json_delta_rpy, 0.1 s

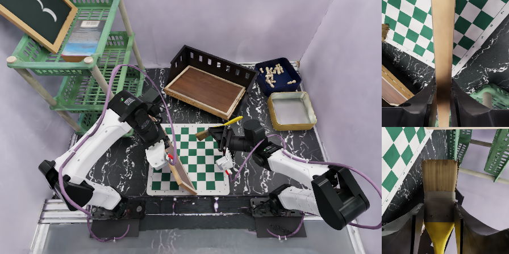R 256 -62 140, 26 89 -37, 6 37 93, 37. L 180 129 233, -9 -30 -95, -43 87 -23, 14. Camera -183 15 948, 50 1 -86, -1 -100 -2

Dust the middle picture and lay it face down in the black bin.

{"right": {"position": {"x": 1.9, "y": -9.2, "z": -2.9}, "rotation": {"roll": 0.3, "pitch": 0.9, "yaw": -1.8}, "grip": 0.00}, "left": {"position": {"x": 2.7, "y": -0.8, "z": 3.8}, "rotation": {"roll": -0.8, "pitch": -1.0, "yaw": 0.4}, "grip": 0.00}}
